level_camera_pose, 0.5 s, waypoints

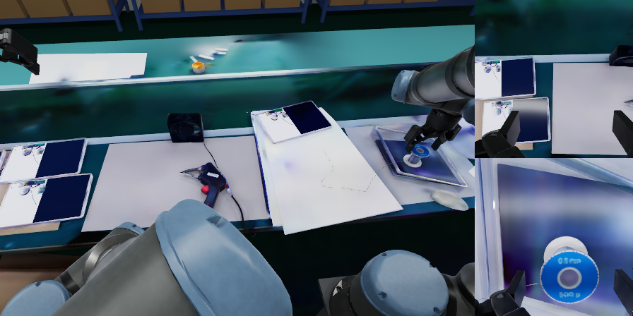R 594 660 609, 0 100 -1, 99 0 10, 83. L -421 282 460, -6 86 50, 100 2 9, 87. Camera 727, 0 75 66, 100 0 0
R648665402500600499599500510083 L395570365494586550600502509087

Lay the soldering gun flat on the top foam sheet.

R649657403500600500599500510084
